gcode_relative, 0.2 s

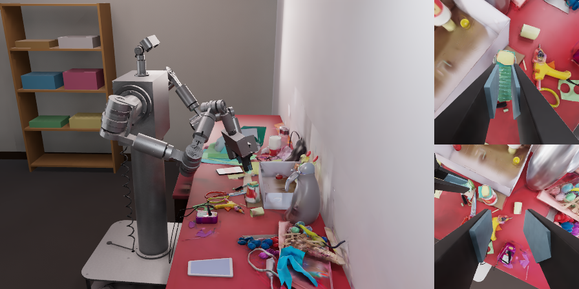R 471 -144 254, 33 19 -92, 49 -87 0, 38. L 489 3 159, 32 -35 -88, -75 -67 -1, 13. Camera 512 -1715 906, -9 93 -34, 100 10 0

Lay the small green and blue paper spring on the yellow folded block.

T1 G91 G1 X0.0 Y0.0 Z0.0 A0.0 B0.0 C0.0 S36.7
T2 G91 G1 X0.6 Y0.6 Z0.4 A0.0 B0.0 C0.0 S11.2
